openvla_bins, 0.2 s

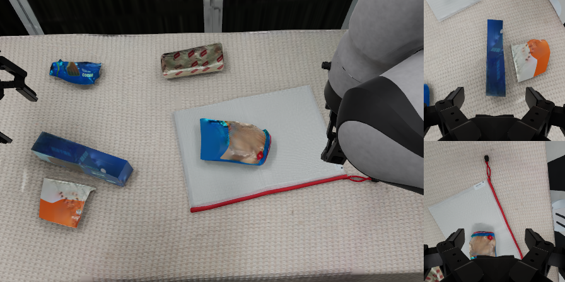R 189 -16 663, 0 41 91, -18 90 -41, 85. L -355 -41 767, 41 51 75, -34 85 -40, 85. Camera 824, 0 -41 -91

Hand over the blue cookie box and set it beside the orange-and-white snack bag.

done
